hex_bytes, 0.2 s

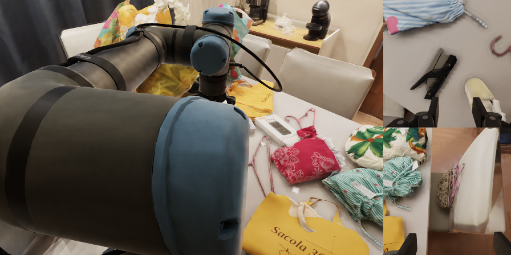R 592 288 101, 32 88 35, 72 2 -70, 88. L 60 476 601, 0 100 0, 99 0 -14, 42. Camera 707, 0 64 77, 100 -1 0

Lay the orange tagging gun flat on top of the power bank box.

800800800800800800000C104D196B8047FF443840
